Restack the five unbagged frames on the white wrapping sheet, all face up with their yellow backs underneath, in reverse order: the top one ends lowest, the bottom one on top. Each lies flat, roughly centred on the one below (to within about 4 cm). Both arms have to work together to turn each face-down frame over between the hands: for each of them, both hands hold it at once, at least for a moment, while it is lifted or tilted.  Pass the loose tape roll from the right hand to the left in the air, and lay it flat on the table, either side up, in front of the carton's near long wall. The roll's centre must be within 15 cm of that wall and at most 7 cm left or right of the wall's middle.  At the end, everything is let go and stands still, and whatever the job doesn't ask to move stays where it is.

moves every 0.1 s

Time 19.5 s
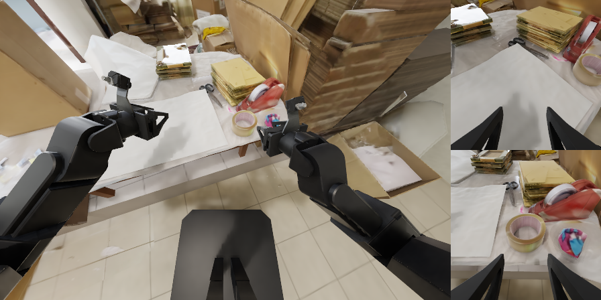C560 R532575319470542586594500533049e606592250 L452570327534546582593500462049e384575238

B521503492
B521502493
B521502493
B521502493
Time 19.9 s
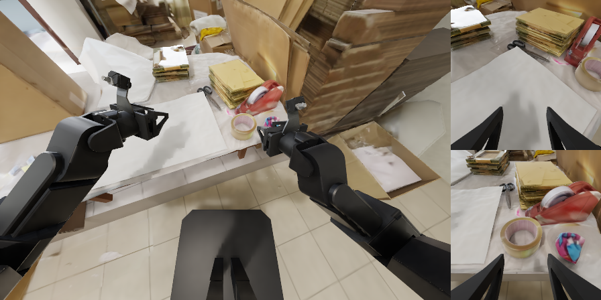C560 R532576317469542586594500534049e607594248 L453572325533546582593500463049e385577235

B520502493
B520502493
B520502493
B520502493
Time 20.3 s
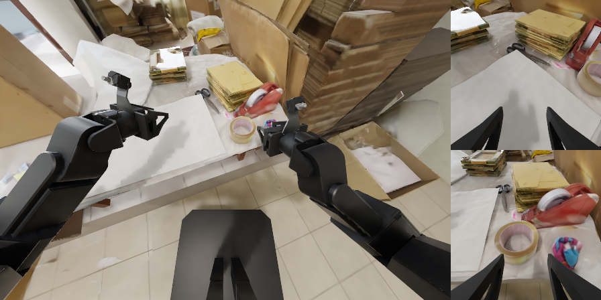C560 R532575316468542585594500535049e607592249 L452570323533546583593500464049e385576233

B521502493
B521502493
B521502493
B521502493
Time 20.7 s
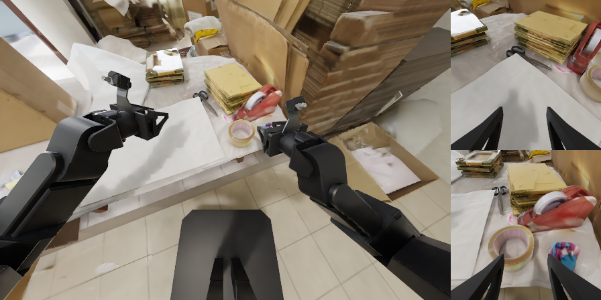C560 R533575317470542586594500533049e607592247 L453570325534546582592500462049e384575236

B521502493
B520502493
B520502493
B520502493
